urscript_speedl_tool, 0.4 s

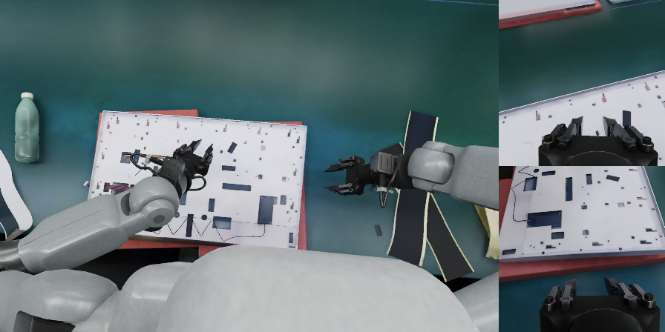R 205 966 187, -51 85 7, 10 -2 99, 44. L -115 943 276, 25 71 66, 93 2 -37, 32. Camera 1073, 0 97 22, 100 0 0

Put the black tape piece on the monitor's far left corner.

speedl(in_tool([-0.127, -0.062, -0.031, 0.14, 0.00, -0.18]), a=5) # right
rq_move(129) # right
speedl(in_tool([-0.008, 0.035, 0.005, -0.06, -0.05, 0.05]), a=5) # left
rq_move(163) # left
